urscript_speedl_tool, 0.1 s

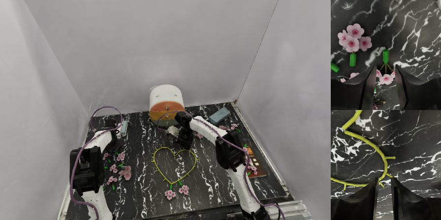R 109 847 508, -18 98 -2, 27 7 96, 22. L -324 850 486, -28 93 25, 63 -2 78, 30. Camera 892, -2 72 70, 100 3 0

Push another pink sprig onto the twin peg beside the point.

speedl(in_tool([-0.010, 0.002, 0.047, 0.06, -0.05, 0.01]), a=5) # right
rq_move(191) # right
speedl(in_tool([-0.023, -0.005, 0.051, 0.05, -0.05, 0.03]), a=5) # left
rq_move(172) # left
